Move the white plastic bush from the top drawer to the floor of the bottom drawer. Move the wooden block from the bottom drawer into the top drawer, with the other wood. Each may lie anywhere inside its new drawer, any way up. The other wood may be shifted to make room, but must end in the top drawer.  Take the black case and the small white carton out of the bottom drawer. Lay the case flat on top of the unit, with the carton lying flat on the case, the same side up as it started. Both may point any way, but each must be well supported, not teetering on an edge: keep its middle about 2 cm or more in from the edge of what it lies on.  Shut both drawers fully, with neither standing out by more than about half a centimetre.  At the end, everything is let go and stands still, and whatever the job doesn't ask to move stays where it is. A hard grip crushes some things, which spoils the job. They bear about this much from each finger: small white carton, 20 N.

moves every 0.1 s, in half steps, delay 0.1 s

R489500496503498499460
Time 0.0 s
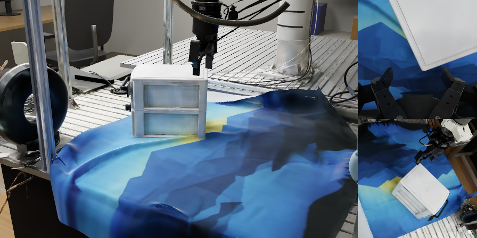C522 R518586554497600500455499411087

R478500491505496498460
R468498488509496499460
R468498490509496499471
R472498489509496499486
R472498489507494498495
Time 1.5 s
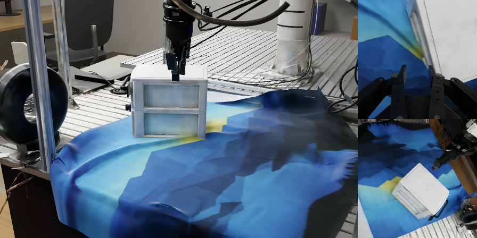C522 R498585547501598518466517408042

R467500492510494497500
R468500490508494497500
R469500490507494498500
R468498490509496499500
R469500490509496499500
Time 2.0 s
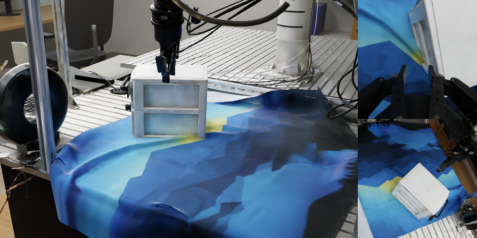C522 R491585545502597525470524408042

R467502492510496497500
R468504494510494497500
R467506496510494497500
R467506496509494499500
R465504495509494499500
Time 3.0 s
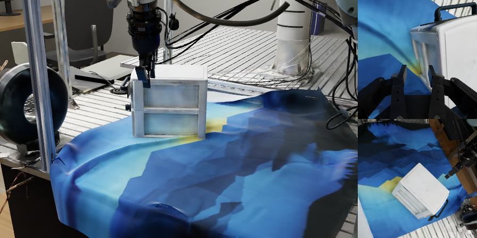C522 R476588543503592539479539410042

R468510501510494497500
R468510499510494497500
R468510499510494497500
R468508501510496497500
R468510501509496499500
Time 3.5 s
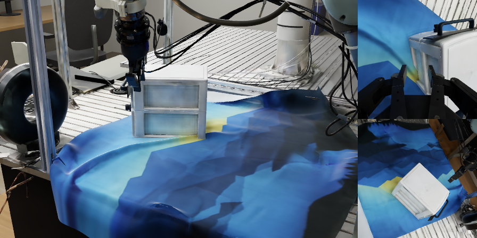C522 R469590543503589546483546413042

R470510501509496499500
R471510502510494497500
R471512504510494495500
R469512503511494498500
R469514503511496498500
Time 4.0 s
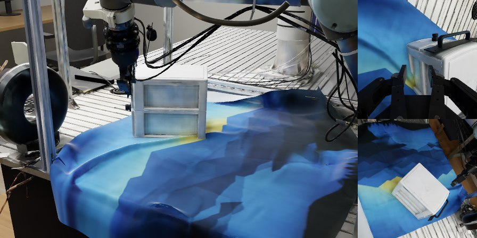C522 R463593543503585552487552415042

R471512504511496498500
R471514504510496495500
R471512504510494497500
R477510504507496498500
R480512507509496499500
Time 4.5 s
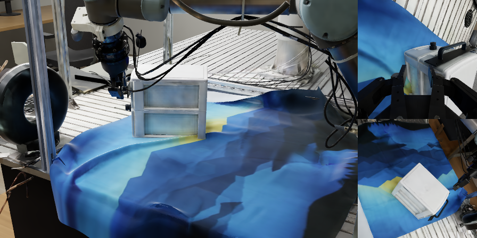C522 R457596544503581559491559419042

R481516510512498496500
R476518512515496495500
R476520512515496495500
R476518512514496497500
R479516511513496499500
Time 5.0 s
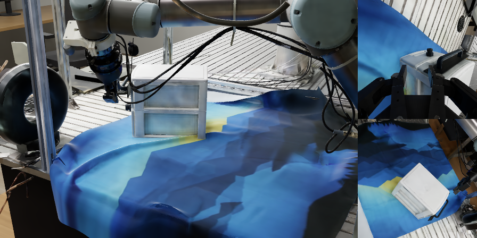C522 R452600547504574567495567426042

R484518515514498497500
R488518519514498497500
R490522522517500496500
R490520522516498498500
R488524519517498496500
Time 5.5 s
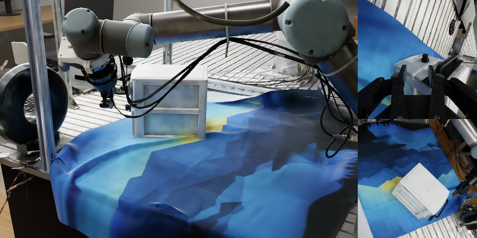C522 R449604552504565576498576435042

R493516512511498498500
R497516514511500498500
R499516519512500496500
R497520525517500496500
R497522525517500496500
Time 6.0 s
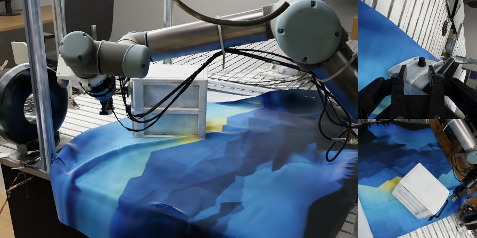C522 R448608557506556583500583444042

R497522525516500498500
R497516518511500498500
R502516518512500496500
R503516520512500496500
R503522525515502495500
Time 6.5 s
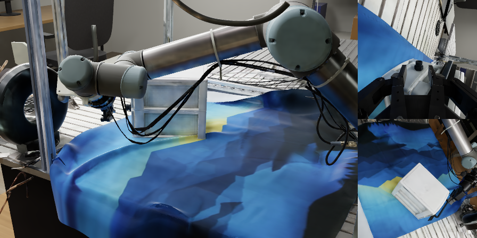C522 R448612561507548588502588452042

R503520527516502498500
R505520527516502498500
R502514522514500497500
R505516521512502496500
R508516524512502496500
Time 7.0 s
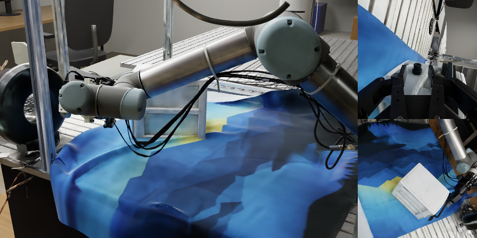C522 R449616567509536593504593463042

R510516530514502497500
R510516530512502496500
R509516527512504496500
R508514524512504496500
R509512523511502498500
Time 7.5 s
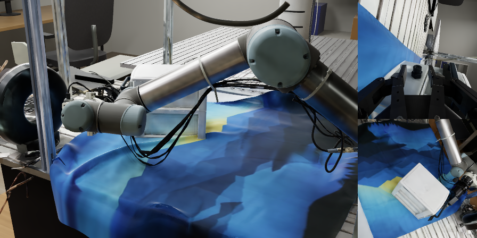C522 R451619572512528595506596472042

R507508520509502499500
R511508517505502498500
R507508515505502498500
R507506515505502498500
R506506513
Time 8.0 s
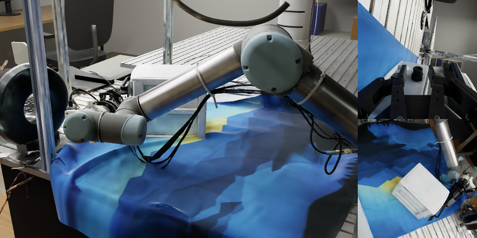C522 R453621576514522597507597477042

R506506511505502498500
R505504510
R505504510
R505502508
R505504508
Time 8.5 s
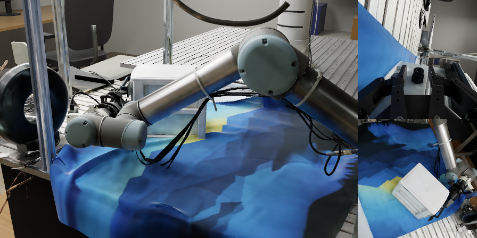C522 R454621578515520597507597479042

R505502508503500499500
R503502508
R504504506
R504504506
R504502506
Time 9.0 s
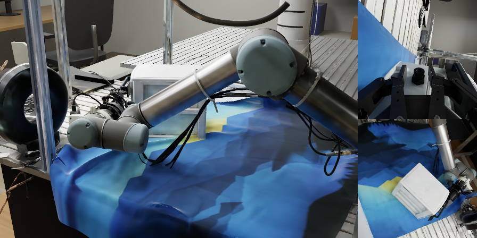C522 R455622580515519597508598480042

R504502506502502501500
R502502505
R502502505
R502502505
R504502506
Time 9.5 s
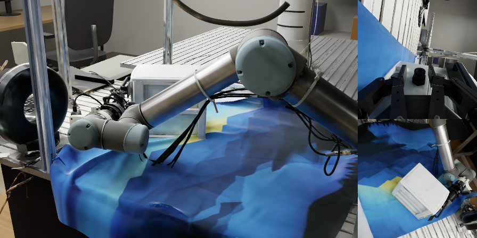C522 R456622581515518597507598481042

R504502506
R504502506501500498500
R503502503
R501502503503500499460
R500500500502500501460
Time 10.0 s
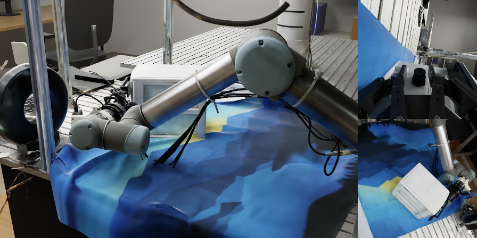C522 R456622582515517597508598482034

R500500500500500500460
R500502500498500499474
R500506500498500499478
R500506500498500499478
R500506500498500499478
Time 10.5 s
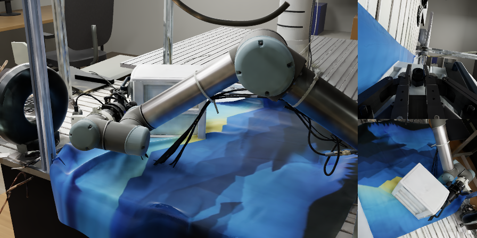C522 R456622582515517597508598482023

R500506500
R500506500
R500506500
R500506500
R500506500
R511506500
R522504500
R530504501
R530504501
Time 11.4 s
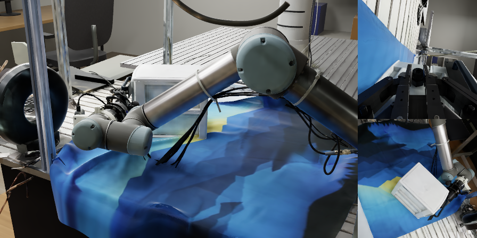C522 R459621582515517597508598482021

R516504502500500500480
R504504501500500500480
R484504502498500499480
R473504503
R467504502
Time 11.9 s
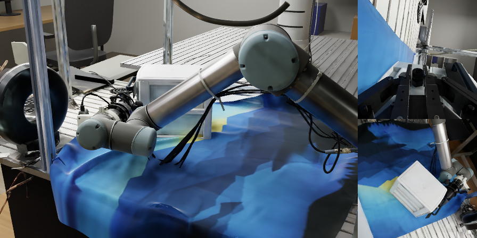C522 R459621582515518597508598481021

R471504502
R471504502
R470504501
R470504501
R472504500
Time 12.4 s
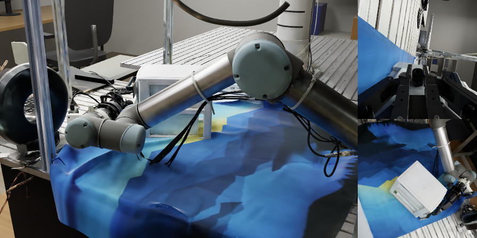C522 R451621583515518597508598481021

R477504500
R478504500
R480504501
R481504499
R483504500
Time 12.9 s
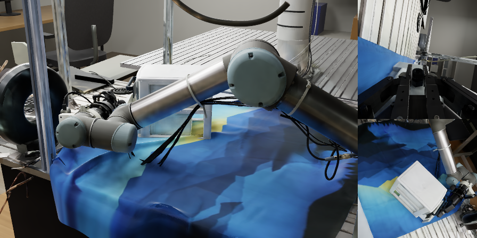C522 R447621583515518597508598481021

R485504501
R485504499
R487504499
R489504500
R490504498
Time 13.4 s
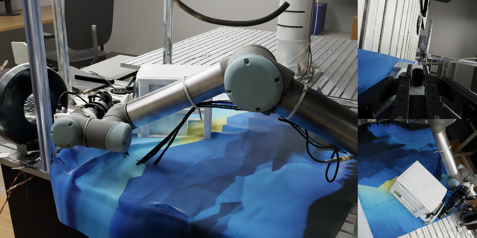C522 R444621583515518597508598481021

R492504499
R492504499
R492504499
R492504499
R494504500
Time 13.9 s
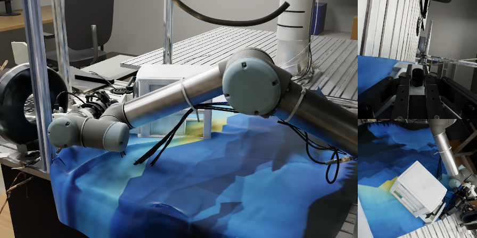C522 R442621583515518597508598481021

R494504500
R494504500
R494504500
R494504498
R494504498
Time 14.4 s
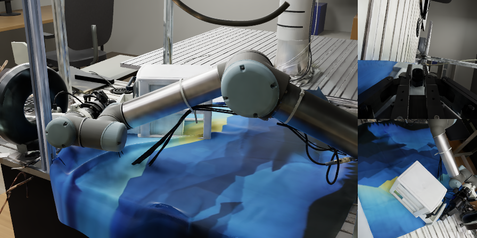C522 R441621583515518597508598481021

R494504500
R494504500
R494504500
R496504499
R498504499
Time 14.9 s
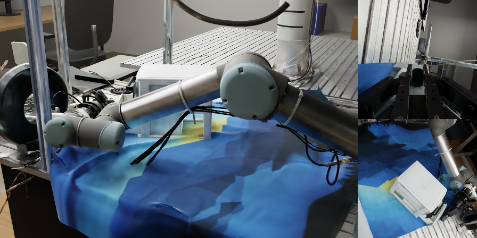C522 R440621583515518597508598481021

R498504499
R498504499
R498504499
R501504498
R501504498
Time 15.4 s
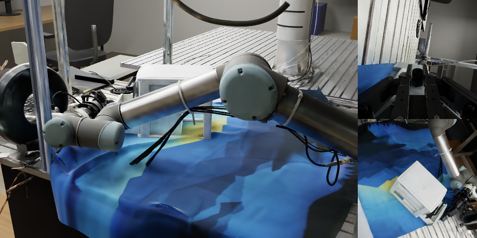C522 R440621583516517597508598481021

R501504498
R501504498
R501504498
R501504498500500500522
R498502499500500500522
R498504499500500500522
R498502499500500500514
R491496496495494502500
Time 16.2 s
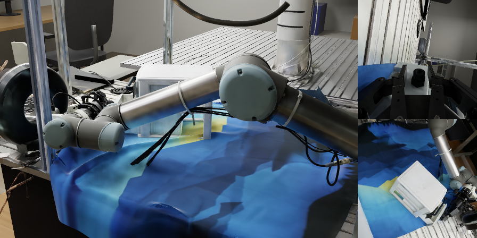C522 R440622583516517597508598481043

R481490493488488504500
R479474492476484506500
R481458493467486507500
R493446497462494509500
R500444500460500508500
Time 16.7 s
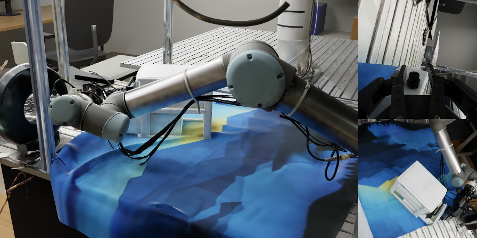C522 R436617581505537593507593463043

R508446501459506508500
R513450501459506506500
R521464502462510505460
R528476500463510501460
R521486502474508501460
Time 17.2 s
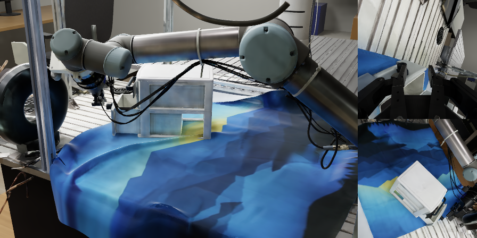C522 R440609581509566575500575434019

R523494500482508497474
R525502501484510496489
R532506501481512495500
R525510503482510495500
R525508503488508498500
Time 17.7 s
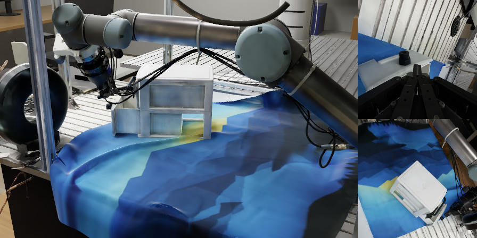C522 R445610580516575564497566425001

R525508503491506496500
R528508504491506496500
R524502505491506496500
R518504505494504498500
R513506505
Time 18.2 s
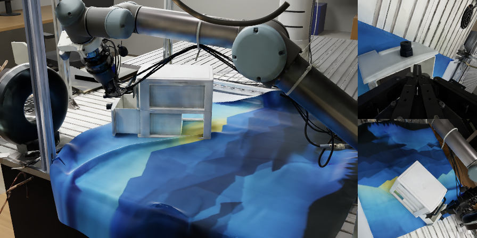C522 R450611581521579558496560420001

R512510507498502499500
R512506509
R511506506496502499500
R509506505
R509502505
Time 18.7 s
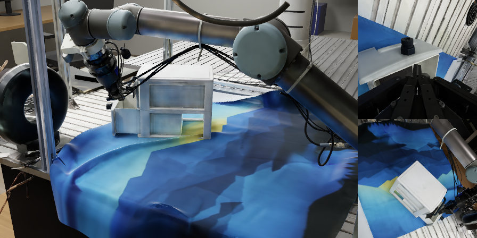C522 R453614582522580556496559419001

R509506505
R506502507
R502502507
R502502507
R502502505
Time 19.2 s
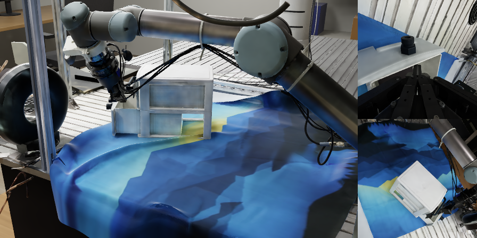C522 R454616582522580556496558419001

R502502505498500499500
R500500504
R500500504
R503506503
R502504505
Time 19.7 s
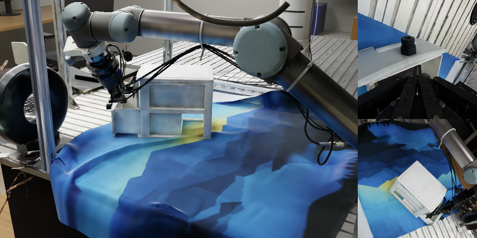C522 R454617583523580555496558418001

R502502505
R500500504
R500500504
R500498504
R502500505
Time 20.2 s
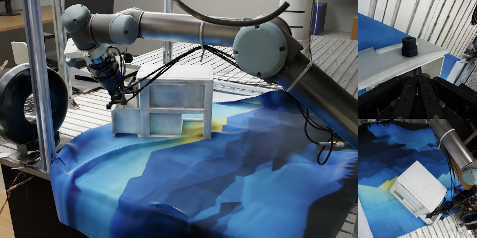C522 R454618583523580555496558418001

R502502505
R502500505
R500496504
R500496504
R499494504
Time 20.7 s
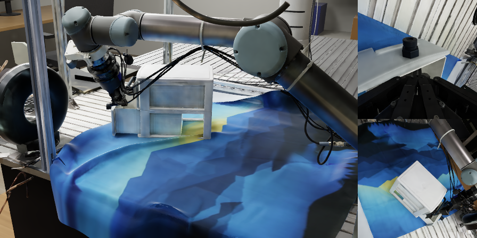C522 R454619583523580555496558418001

R501496503
R501496503
hold
R499496502
R499496502
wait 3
